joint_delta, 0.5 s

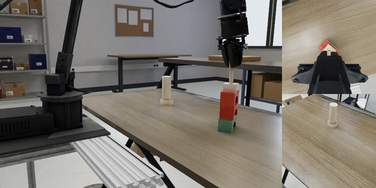R joints -36 13 -6 4 71 -20, 317 -221 152, 18 -8 -98, -31 -95 2, 7. Camera -142 -599 186, 50 84 -19, 86 -51 0

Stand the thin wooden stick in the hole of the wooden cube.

R498509498503501498493
